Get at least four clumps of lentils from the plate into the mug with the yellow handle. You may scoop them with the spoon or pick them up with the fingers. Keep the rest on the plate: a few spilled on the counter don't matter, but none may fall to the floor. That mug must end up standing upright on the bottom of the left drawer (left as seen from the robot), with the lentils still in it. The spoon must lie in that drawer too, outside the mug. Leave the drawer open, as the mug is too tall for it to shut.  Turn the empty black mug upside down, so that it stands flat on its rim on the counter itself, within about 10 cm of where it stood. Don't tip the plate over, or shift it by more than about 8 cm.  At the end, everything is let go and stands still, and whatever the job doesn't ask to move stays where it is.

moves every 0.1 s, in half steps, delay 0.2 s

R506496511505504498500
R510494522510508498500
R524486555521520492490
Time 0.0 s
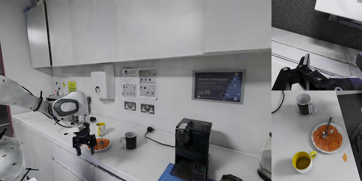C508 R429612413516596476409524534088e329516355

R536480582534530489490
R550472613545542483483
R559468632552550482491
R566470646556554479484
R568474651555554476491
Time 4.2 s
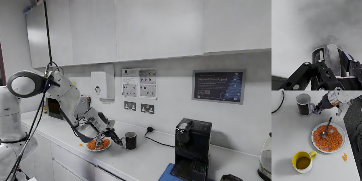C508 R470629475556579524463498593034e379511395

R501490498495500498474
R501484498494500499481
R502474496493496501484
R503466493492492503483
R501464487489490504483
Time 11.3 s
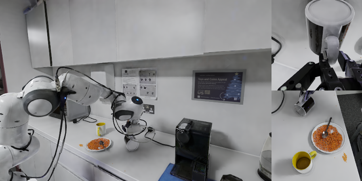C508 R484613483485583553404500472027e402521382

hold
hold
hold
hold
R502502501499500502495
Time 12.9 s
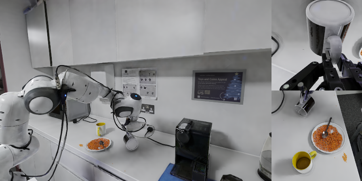C508 R482612484485589544406501467017e401520386

R486488520425474462490
R491496516426476460490
R495504511430476455490
R500512509433476454490
R503520508436476452490
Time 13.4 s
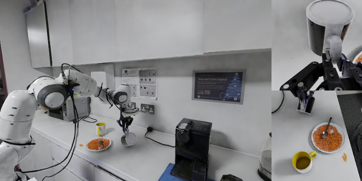C508 R475611489501600499415500448017e398521400

R504526506437476450490
R505532504442476448490
R505534502445476447490
R505534498451478447490
R507534494455478449490
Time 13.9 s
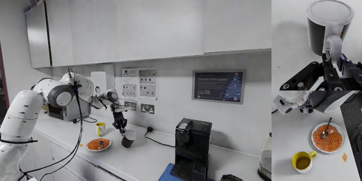C508 R472616489533587463426499432017e396523413

R508532493462482452490
R510530493469484457490
R511526496478488466490
R512524499484490473490
R513520501491494481490
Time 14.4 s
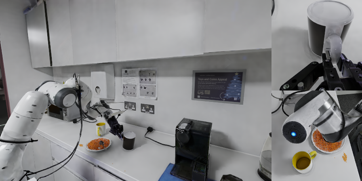C508 R470625488558564449436498423017e395527421

R512522503496498485490
R511520505499498488490
R508522506500500491490
R508520506500500491490
R506518505499500493490
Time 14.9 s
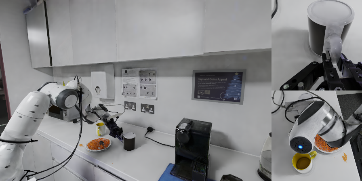C508 R471627487564557448438498421017e395529424

R506516507501500494514
R506514507501500494500
R506516507501500494522
R506516507501500494515
R503514508501498494513
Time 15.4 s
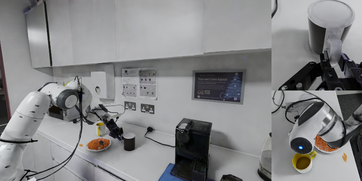C508 R471628487564556448438498422028e395529424

R503508508500498496507
R501502507501500498505
R501496503
R502494501
R502494501
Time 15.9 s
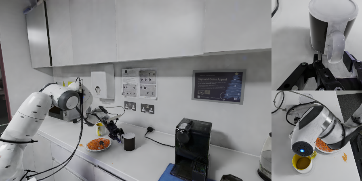C508 R472631487566555448439500421046e396531425

R502496501
hold
hold
hold
hold
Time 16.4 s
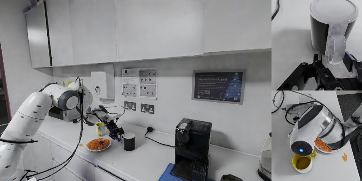C508 R472630488566555448438501421046e395531425

R489494504
R482488511
R456470524500500504500
R432454533503500508500
R397438528510500518500
R376424517516498527500
R359420487527496538500
R350424459534494546500
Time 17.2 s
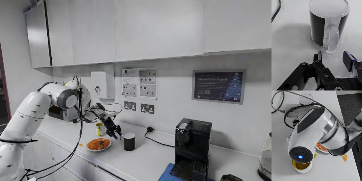C508 R463625493563559450437501422046e391528425

R350436434540492549500
R353446418541492549500
R352458414539492544500
R352468416539492540500
R346478424540492533500
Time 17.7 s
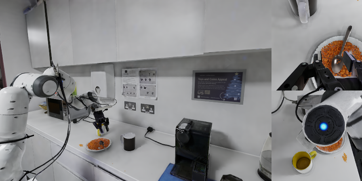C508 R435614492539586467437498422046e373513409

R345486430539494531500
R343496440539494526500
R340504450537494521500
R340520465535494516500
R342532475532494512500
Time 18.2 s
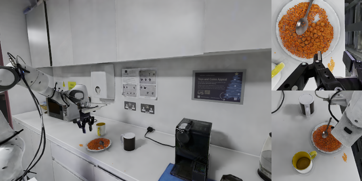C508 R404610484513599489439499421046e344508390

R348546486527494503500
R355556496525494498500
R363566511524496491500
R366574519523500488500
R375580529525502483500
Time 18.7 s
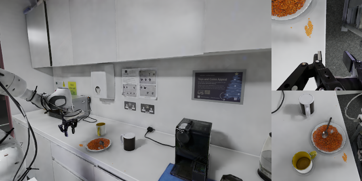C508 R371616484504600506443507418046e330511374

R381584534527504479500
R392584541530504478500
R399586544532504477500
R418582546534502478500
R433578547533502475500
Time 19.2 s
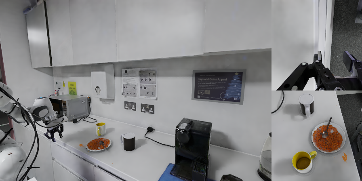C508 R345629491514596522446527420046e325513373

R446574548535502476500
R453570551536504474500
R457568555542504471500
R464566561545504463500
R474564558547504460500
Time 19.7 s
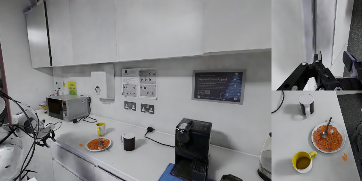C508 R328642499525587542451549428046e313519381

R485562557545504459500
R501548551539504463500
R512536547533504471500
R518520537522504479500
R520512529515502487500
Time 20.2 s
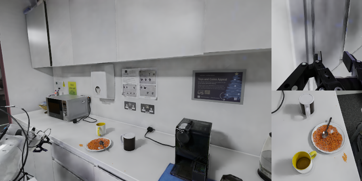C508 R318652506538571559460570441046e290541379

R520510518510502493500
R517510510505502498500
R516512507
R515512507
R515512507
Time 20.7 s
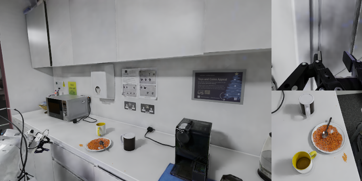C508 R319652510543564564465577447046e283552376

R511510505
R505506502
hold
hold
R496498498
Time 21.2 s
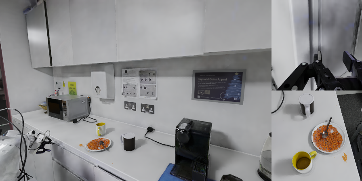C508 R321654510543563565465578448046e282553378

R496498498
R499498497
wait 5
R502500501
R506504505
R515512516
R521520527
R527528536
R529532544
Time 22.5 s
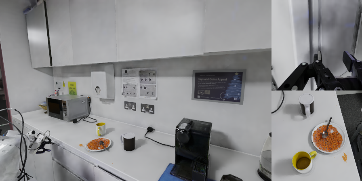C508 R321654511543563565465578448046e282554379

R523530541
R518528539
R510524531
R506520527
R505518524498496495500
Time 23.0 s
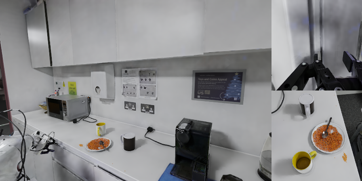C508 R326658516543563564462578449046e281556387

R505516522498496495500
R505518522
R506518520
R505520518
R503518517
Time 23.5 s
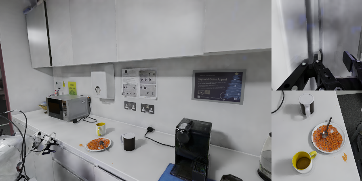C508 R327661518544563564463578449046e280558390

R502516514
R501514513
R496514505
R492512499
R485512489497498501500
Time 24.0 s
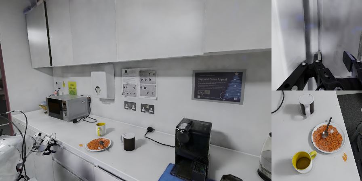C508 R327662518544563564464578449046e280560391

R479512479
R472512470
R463512459495498502500
R455510445489498506500
R448508435483498508500
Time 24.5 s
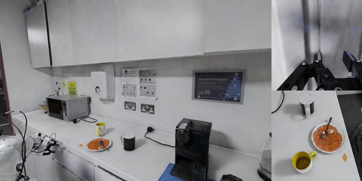C508 R326662517544563565464578449046e280559390

R439506420476498515500
R431506410469498521500
R426504401463498525500
R423502393457498527500
R419502387455496528500
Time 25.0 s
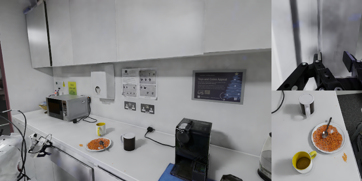C508 R321662509542567561461574445046e282553384

R418500384455494528500
R416500379458492525500
R415500376459492523500
R419502378464492521500
R422502381468492518500
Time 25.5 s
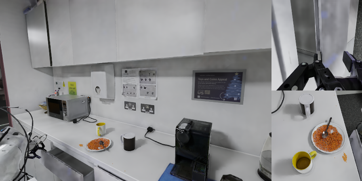C508 R310661495533582547451558435046e294535380

R432504393471492515500
R439504402475492513500
R451502419480494511500
R459502431482496510500
R468490444483498508500
